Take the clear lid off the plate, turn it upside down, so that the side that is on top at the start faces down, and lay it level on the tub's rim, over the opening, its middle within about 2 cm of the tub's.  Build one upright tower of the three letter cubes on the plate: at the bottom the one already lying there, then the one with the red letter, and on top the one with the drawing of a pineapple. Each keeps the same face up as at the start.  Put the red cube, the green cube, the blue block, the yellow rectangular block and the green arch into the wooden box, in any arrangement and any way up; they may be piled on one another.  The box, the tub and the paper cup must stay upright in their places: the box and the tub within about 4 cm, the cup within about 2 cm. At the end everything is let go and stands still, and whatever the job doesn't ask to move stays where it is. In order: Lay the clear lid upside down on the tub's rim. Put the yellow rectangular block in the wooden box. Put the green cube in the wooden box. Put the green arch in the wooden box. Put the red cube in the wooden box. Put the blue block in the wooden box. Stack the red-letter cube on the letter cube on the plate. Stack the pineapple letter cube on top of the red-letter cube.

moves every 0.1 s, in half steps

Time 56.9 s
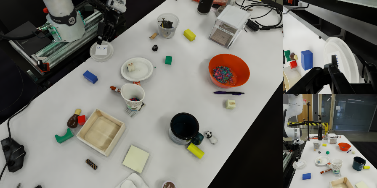C562 R447687419461559429528581552034e452533439

R494440485498502499491
R491442483498502499495
R488448483497502500493
R488454486
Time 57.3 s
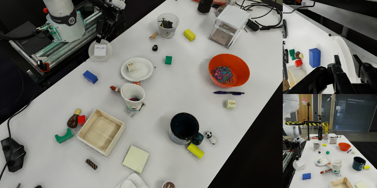C562 R446681416461559430528581552025e442528440

R489464488
R489472494
R491480498
R493484502
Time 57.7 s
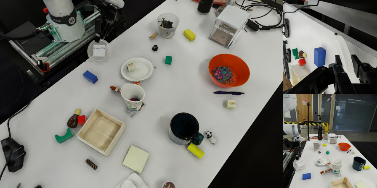C562 R446678414461559429528581552023e437525441

R495488506497504500477
R495490506499504502477
R495492506499504502481
R495492506499502502490
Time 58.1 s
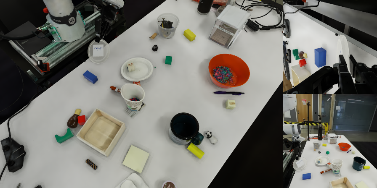C562 R445678415461559430528581552011e436525442

R496492505497502500490
R498492503497500500490
R498494499
R500494497
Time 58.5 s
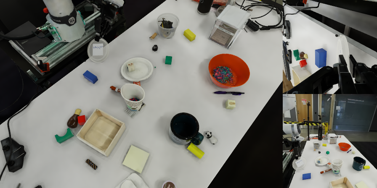C562 R445677415461559429529581551011e435525442

hold
hold
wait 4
R503496500
R503490500
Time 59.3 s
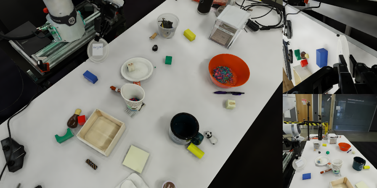C562 R445676415460558429528581551011e434525442

R511476496
R516462492
R530456485502498497490
R542456480504498495490
